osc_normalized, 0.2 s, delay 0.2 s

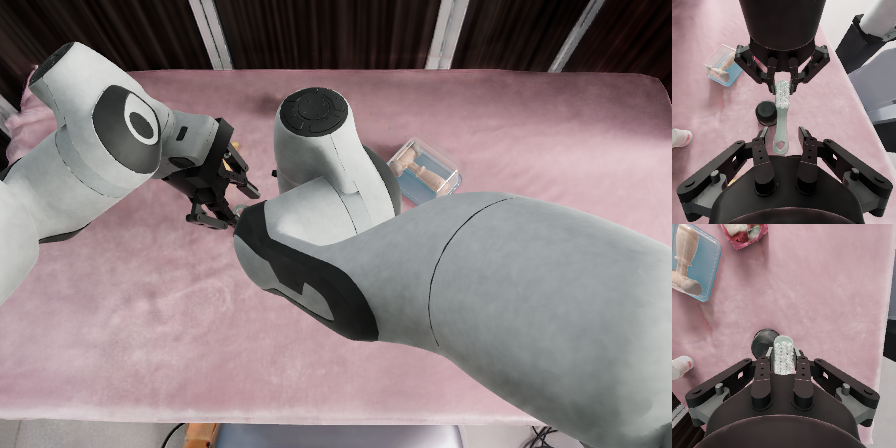R 522 10 138, 2 8 -100, -97 26 0, 30. L 549 113 173, -14 -48 -87, -96 26 1, 47. Camera 224 -40 862, 39 1 -92, -3 -100 -2

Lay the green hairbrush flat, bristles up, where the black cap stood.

[0.001, 0.000, 0.006, 0.000, 0.000, 0.000, 1.00, -0.005, -0.020, -0.035, 0.000, 0.000, 0.000, -0.10]
